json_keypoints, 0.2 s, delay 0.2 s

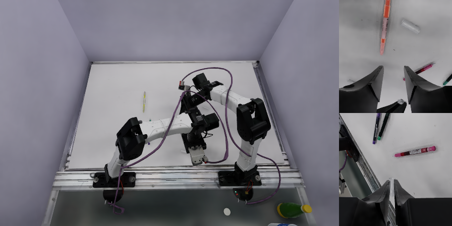R 295 -22 107, -12 77 -63, 47 -52 -71, 9. L 163 -68 101, -10 -7 -99, -23 97 -5, 36. Camera -167 45 951, 49 -1 -87, -1 -100 0
{"right": {"points": [309.5, -113.6, 182.6, 288.3, -14.4, 116.9, 301.8, -29.1, 96.6]}, "left": {"points": [174.6, -58.7, 219.7, 156.6, -40.4, 99.2, 169.2, -94.7, 101.9]}}

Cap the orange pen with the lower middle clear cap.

{"right": {"points": [313.0, -118.9, 196.9, 293.5, -15.6, 138.3, 304.3, -23.8, 123.6]}, "left": {"points": [165.0, -86.1, 205.6, 151.5, -59.4, 86.0, 155.6, -115.3, 86.2]}}
